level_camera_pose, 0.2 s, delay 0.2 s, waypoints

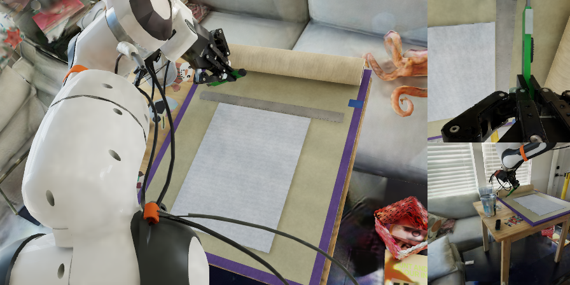R -107 628 579, 44 90 3, 34 -19 92, 7. Camera 724, -19 82 54, 97 22 0
R473657395544590503534481592007

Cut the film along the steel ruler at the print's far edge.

R473657394544590503534480592000
